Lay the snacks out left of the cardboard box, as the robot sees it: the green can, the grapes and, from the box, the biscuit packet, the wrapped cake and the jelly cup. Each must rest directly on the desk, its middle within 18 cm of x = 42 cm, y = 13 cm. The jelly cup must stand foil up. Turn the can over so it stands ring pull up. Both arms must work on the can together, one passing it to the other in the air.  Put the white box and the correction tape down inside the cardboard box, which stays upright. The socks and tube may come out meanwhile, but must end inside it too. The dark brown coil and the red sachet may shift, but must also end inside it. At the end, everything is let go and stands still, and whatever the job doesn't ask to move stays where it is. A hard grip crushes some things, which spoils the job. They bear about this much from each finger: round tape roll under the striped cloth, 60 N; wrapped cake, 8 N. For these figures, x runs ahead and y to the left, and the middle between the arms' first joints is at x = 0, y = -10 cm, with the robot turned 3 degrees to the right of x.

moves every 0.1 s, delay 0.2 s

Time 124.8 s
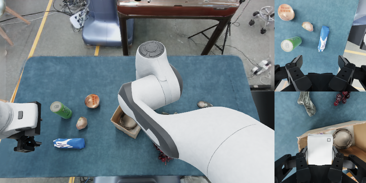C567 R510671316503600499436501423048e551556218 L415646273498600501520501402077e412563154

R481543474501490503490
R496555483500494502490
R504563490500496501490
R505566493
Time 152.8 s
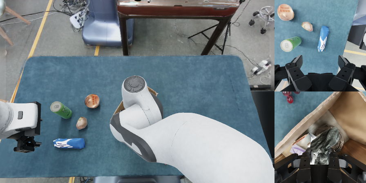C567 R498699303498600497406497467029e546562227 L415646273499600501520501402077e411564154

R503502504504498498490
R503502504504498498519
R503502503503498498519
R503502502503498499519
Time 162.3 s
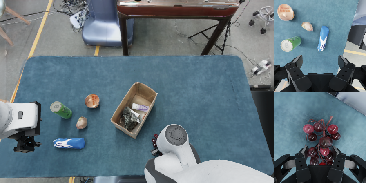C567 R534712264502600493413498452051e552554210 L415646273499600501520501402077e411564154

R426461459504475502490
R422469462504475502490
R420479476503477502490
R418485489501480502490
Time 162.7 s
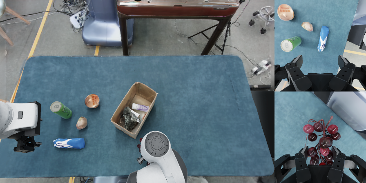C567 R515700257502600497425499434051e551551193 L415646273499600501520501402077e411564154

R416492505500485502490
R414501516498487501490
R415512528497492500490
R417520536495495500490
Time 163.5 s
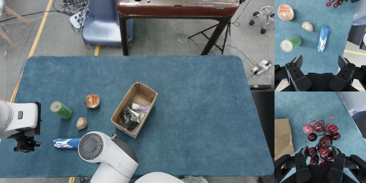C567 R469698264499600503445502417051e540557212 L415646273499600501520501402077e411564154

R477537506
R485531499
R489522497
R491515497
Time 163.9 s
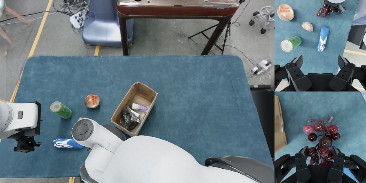C567 R460710271499600499444499417051e532566229 L415646273499600501520501402077e411564154

R491506498
R491500499
R492498498
R492498498
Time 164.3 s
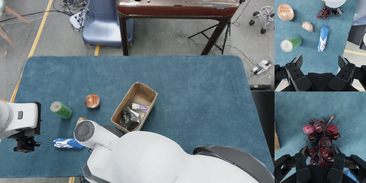C567 R460716271500600499444499417051e529570232 L415646273499600501520501402077e411564154

R492498498501498500534
R493498498501499500534
R495498499500499500534
R498498500500500500527
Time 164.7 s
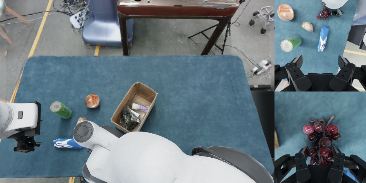C567 R459715271500600500444499417055e529570232 L415646273499600501520501402077e411564154

R501499501500500499515
R502500500
R502500500
R502500499
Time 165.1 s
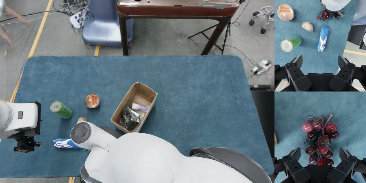C567 R457715271499600500445500417085e528570232 L415646273499600501520501402077e411564154

hold
hold
hold
hold
hold
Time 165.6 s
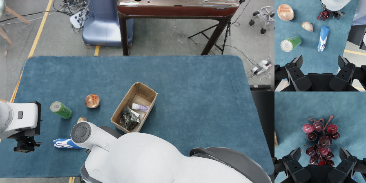C567 R458715271500600500445500417085e528570232 L415646273499600501520501402077e411564154

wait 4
R500484500
R500468500
R500447499
R502429498
R509419496
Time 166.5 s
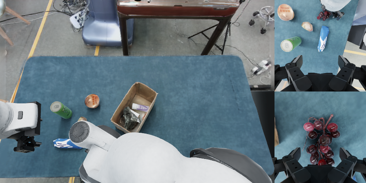C567 R457713271501600500445501417085e529569230 L415646273499600501520501402077e411564154

R516417496
R533421493
R548428490
R567438487
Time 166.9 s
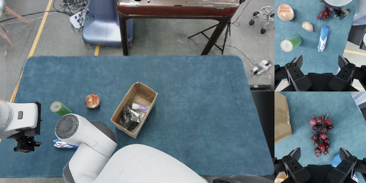C567 R456692273501600501444501417085e535561219 L415646273499600501520501402077e411564154

R581446485
R587451483
R589454483
R579459483
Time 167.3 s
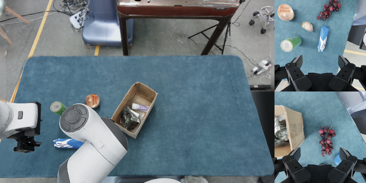C567 R470673272502600499444500417085e545553201 L415646273499600501520501402077e411564154

R568465483501499503500
R545479485501499503500
R526491487500499504500
R512500489499499504500
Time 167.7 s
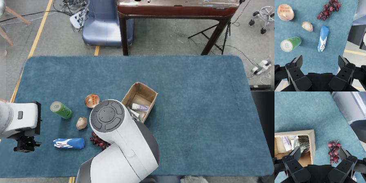C567 R492660271503600500444502417085e554551182 L415646273499600501520501402077e411564154

R506504490499498503500
R505505492498498503500
R504504492499498503500
R504502494499499503500
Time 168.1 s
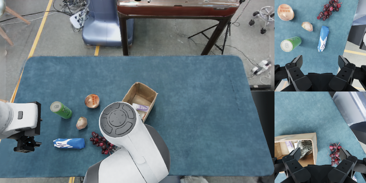C567 R496658269503600501444502417085e556552176 L415646273499600501520501402077e411564154

R504500496
R502498498
R501498499
hold
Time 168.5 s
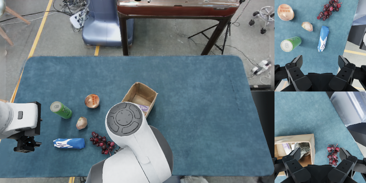C567 R497659268500600498445499417085e556552175 L415646273499600501520501402077e411564154

hold
R499501501
R499501502
R499501502
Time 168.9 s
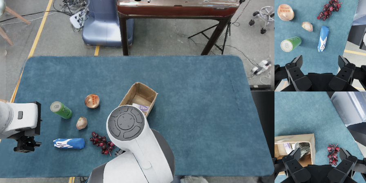C567 R497659267500600500445500416085e556552173 L415646273499600501520501402077e411564154

R499501501
R499501501
R498501501
R498501501
R498501501
R498501501
R498501501
R498501501
R498501501
R498501501
R498501501
R498501501
R498500501
R498500501
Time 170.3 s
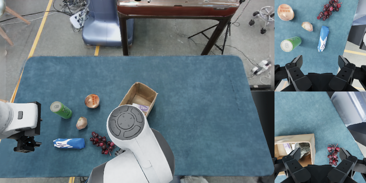C567 R497659267500600500445500417085e556552173 L415646273499600501520501402077e411564154

done
